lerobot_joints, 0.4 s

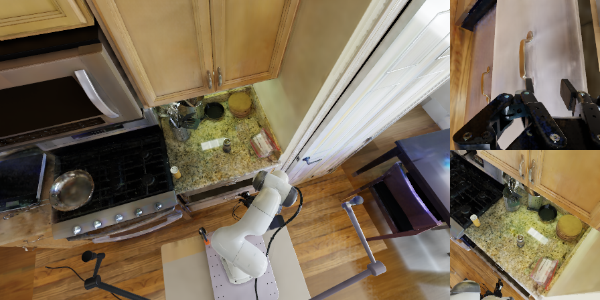R joints -48 76 0 -110 88 127 -64, 351 -151 -228, 54 59 -60, 74 1 67, 40. Camera 4 59 1400, 42 -11 -90, -25 -97 0
{"j1.pos": -48.0, "j2.pos": 76.1, "j3.pos": 0.3, "j4.pos": -109.6, "j5.pos": 88.1, "j6.pos": 127.5, "j7.pos": -63.9, "grip.pos": 45}

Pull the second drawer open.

{"j1.pos": -42.2, "j2.pos": 66.7, "j3.pos": -3.5, "j4.pos": -111.9, "j5.pos": 84.9, "j6.pos": 133.6, "j7.pos": -48.8, "grip.pos": 62}
